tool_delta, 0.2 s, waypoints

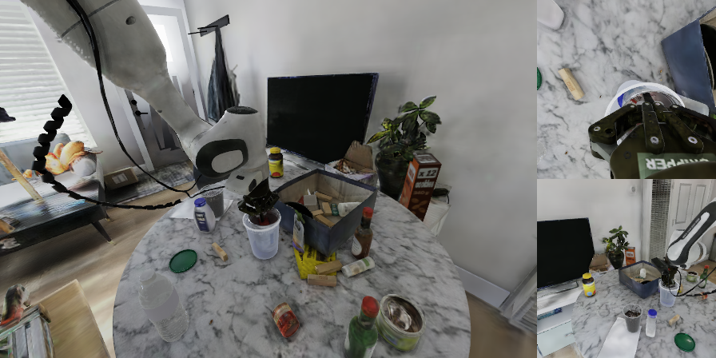R -53 408 504, 2 99 15, 95 -7 30, 0. Camera 524, -3 47 88, 100 7 0

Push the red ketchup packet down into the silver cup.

R502503504499501501500
